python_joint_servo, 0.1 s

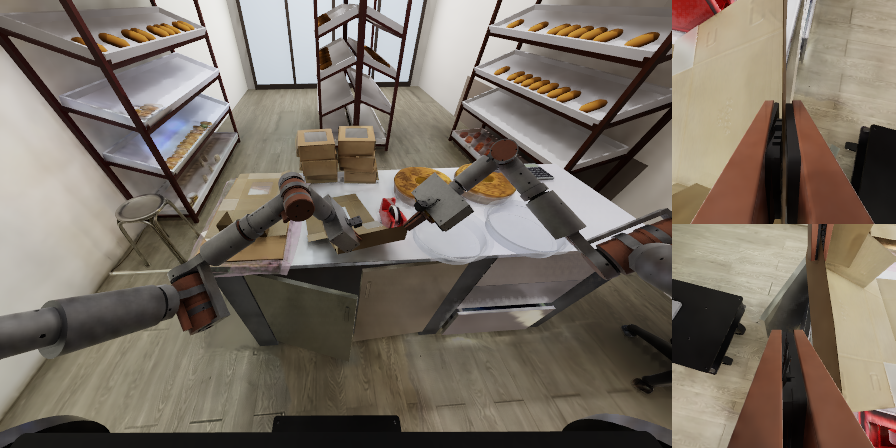R joints -38 52 61 -76 96 97 -68, 617 -211 222, -19 69 -70, 96 28 2, 0. L joints -133 -101 138 -86 -29 84 2, 615 -59 167, 19 -54 -82, -96 -28 -3, 2. Torso joints 542. Base. Camera 154 -1 684, 71 0 -70, 0 -100 0
right.servo_j([-0.662, 0.915, 1.066, -1.319, 1.681, 1.693, -1.195])
right.gripper.move(0.000)
left.servo_j([-2.321, -1.761, 2.408, -1.507, -0.503, 1.469, 0.042])
left.gripper.move(0.002)
torso.move(0.542)
base.move(0.000, 0.000, 0.000)

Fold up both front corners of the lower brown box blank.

right.servo_j([-0.756, 0.855, 1.025, -1.250, 1.700, 1.633, -1.351])
left.gripper.move(0.000)
base.move(0.000, 0.000, 0.002)
